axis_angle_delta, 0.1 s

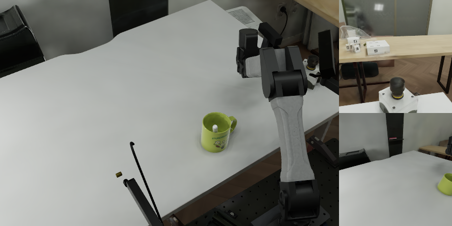R 438 -396 117, -17 -98 -10, -98 17 1, 68. Camera -238 510 994, 58 -37 -73, -54 -84 0

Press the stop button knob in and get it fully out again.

position: -0.1 0.3 0.0; rotation: 0.43 0.89 0.16 1.0; gripper: 6.8
